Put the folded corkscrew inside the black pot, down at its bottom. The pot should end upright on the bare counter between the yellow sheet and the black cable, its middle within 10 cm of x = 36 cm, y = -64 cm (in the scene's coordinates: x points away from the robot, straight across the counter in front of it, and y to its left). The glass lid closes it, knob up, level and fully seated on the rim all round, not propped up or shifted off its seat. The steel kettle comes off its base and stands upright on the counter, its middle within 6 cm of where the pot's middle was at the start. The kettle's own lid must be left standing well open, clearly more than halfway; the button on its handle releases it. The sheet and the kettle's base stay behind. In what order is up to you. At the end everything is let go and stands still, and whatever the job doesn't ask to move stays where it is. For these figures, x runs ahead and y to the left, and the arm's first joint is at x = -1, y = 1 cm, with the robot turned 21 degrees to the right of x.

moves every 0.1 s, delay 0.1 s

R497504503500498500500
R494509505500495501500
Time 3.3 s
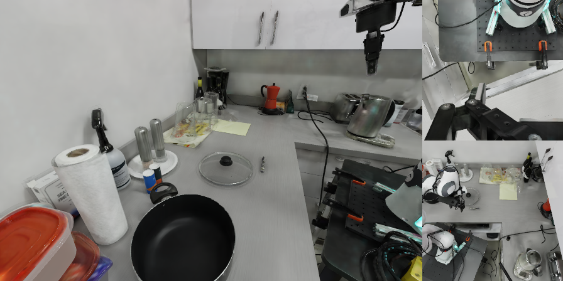C529 R615521377525596484435504424087e683455306

R485522513500488502500
R477533519500481503500
R468549527501472504500
R463560534501466504500
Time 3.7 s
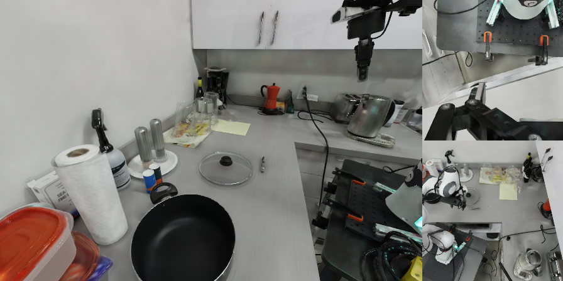C529 R609527380523596487443503418087e681453309

R460568538501461504500
R458571539500459504500
R457572540500457505500
R457572540500456505500
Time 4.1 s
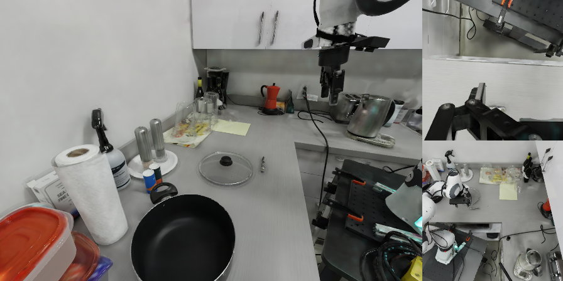C529 R597546390519598498477502403087e674447320

R459570538499454505500
R461568536498452505500
R463565534497451504500
R465562534496450504500
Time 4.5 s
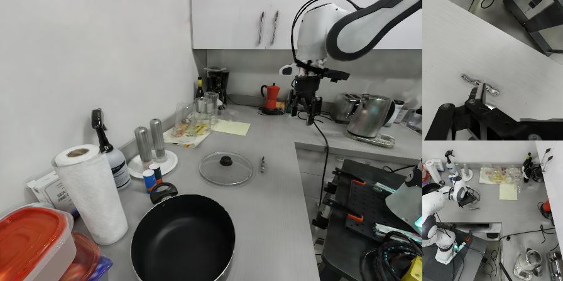C529 R584567400511599504523501403087e659443335

R466560533496450504500
R465558533495450504500
R468552529495456504500
R471546527496461504500
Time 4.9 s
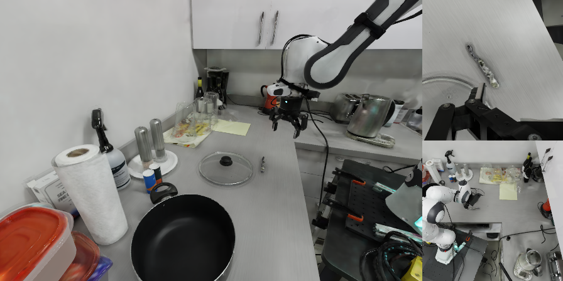C529 R575585408504600503567500426087e641444347

R477534522497471503500
R482524517498478502500
R486512511499487501500
R490504507499493502500
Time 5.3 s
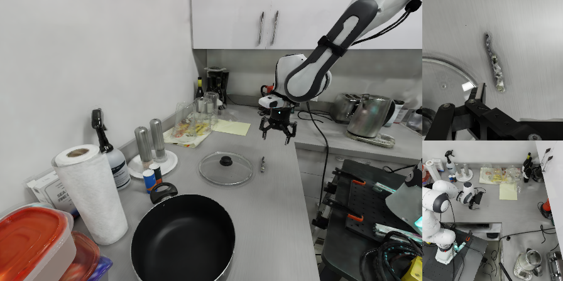C529 R570596413502600501586499448087e627449354

R493500504499496502500
R495498503499498502500
R496498503
R496498503
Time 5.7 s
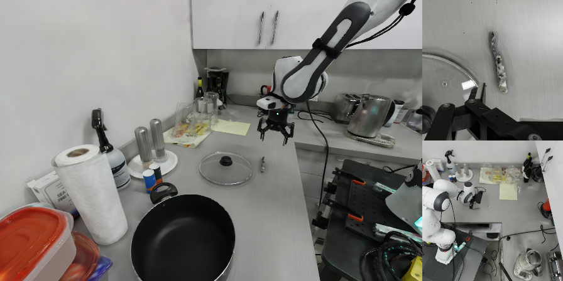C529 R569596414501600500588499452087e625449355

R497499502
R498499501
hold
hold
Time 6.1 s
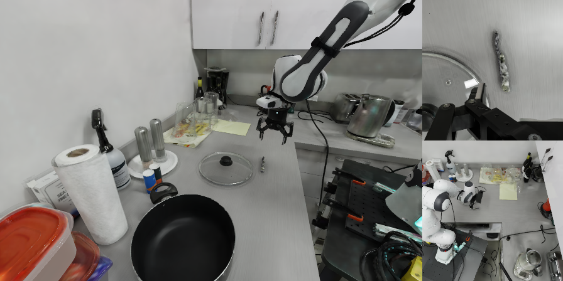C529 R568596414500600500588500452087e625450355

hold
hold
R499505499500498500468
R497509499500496500468
R491522499500491500471
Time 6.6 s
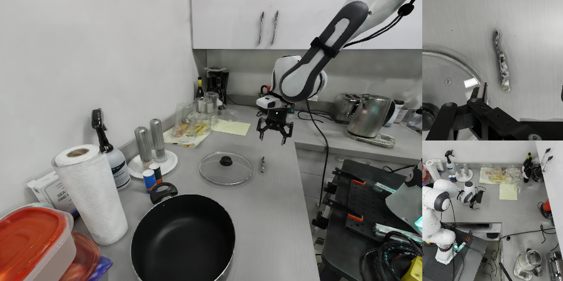C529 R568596414500600499589500453080e624450355

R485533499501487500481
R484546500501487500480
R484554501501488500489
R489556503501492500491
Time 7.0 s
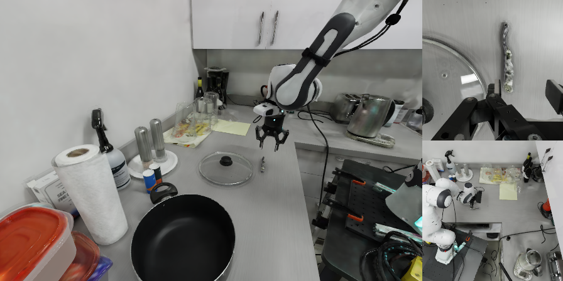C529 R564605412500600499593500464051e618454359

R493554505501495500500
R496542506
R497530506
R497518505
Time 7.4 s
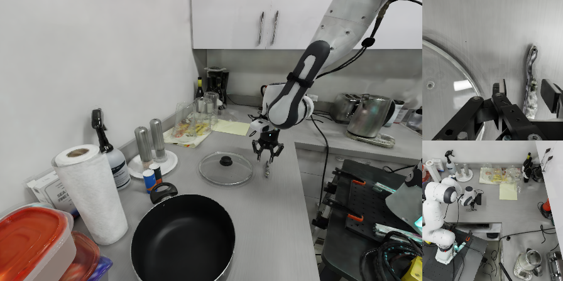C529 R563620412501600499595499469045e608462365

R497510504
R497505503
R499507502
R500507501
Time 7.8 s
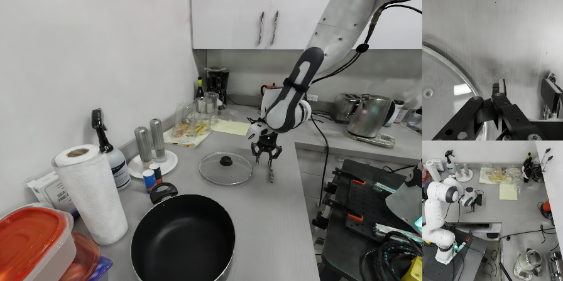C529 R562623413500600499595499469046e606465368

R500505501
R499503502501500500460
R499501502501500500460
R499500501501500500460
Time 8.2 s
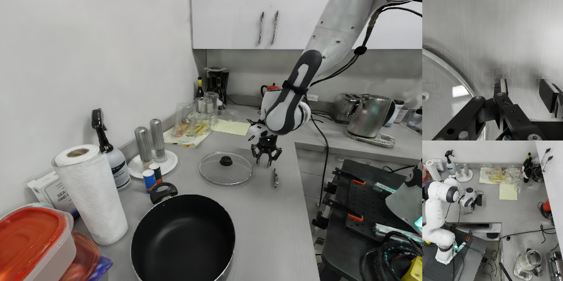C529 R562624413500600499595499469038e605466368

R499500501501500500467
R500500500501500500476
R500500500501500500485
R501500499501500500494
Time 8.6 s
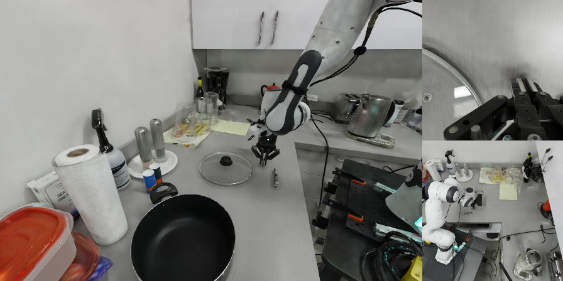C529 R562624413500600500595500469003e605466368

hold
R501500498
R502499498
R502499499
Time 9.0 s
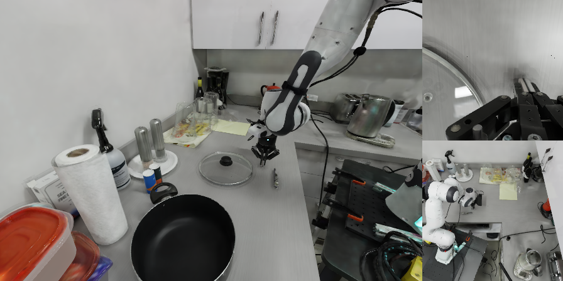C529 R562624413500600500595500470000e605466368

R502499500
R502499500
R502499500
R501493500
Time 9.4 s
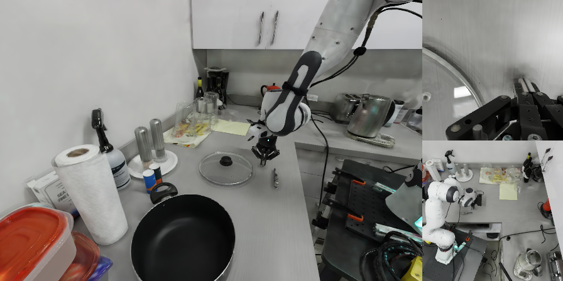C529 R562625413500600500595500470000e605466368

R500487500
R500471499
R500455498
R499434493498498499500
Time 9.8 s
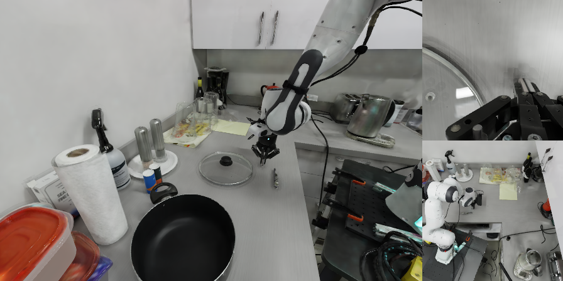C529 R562622414499600501595501470000e606464367

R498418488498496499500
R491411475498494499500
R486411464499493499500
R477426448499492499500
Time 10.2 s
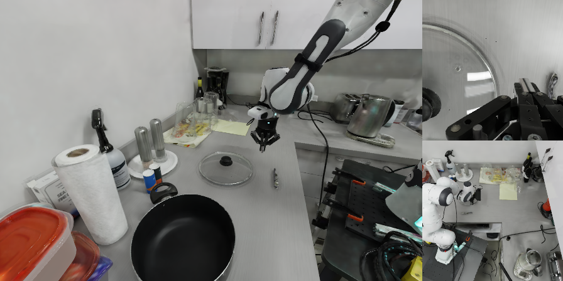C529 R557602412499600501596501474000e616454358

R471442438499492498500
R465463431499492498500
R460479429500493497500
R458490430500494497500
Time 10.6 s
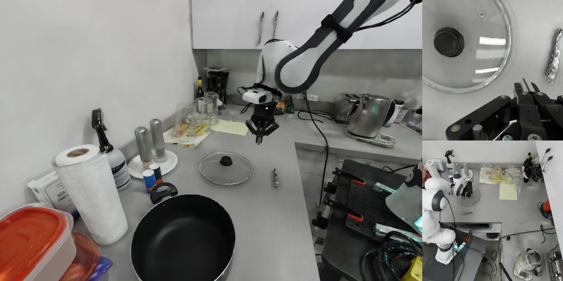C529 R546585394498600500598502482000e626447348

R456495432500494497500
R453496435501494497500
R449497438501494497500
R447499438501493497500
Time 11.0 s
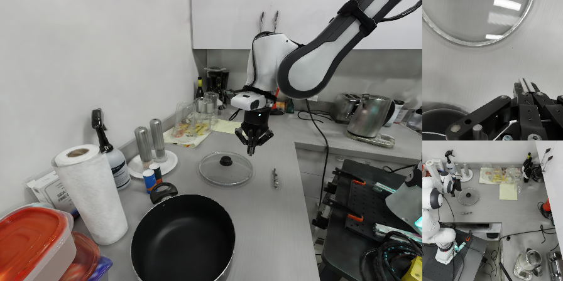C529 R533583370497600499599503489000e624448343

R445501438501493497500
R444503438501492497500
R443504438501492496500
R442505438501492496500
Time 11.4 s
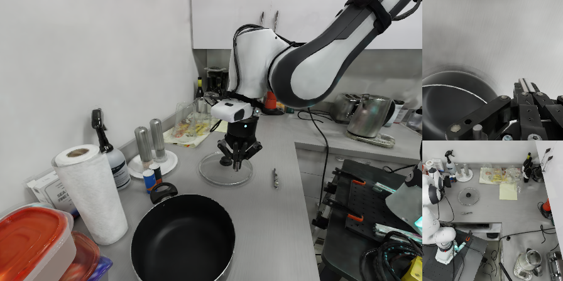C529 R518582349497600499600503498000e616450340

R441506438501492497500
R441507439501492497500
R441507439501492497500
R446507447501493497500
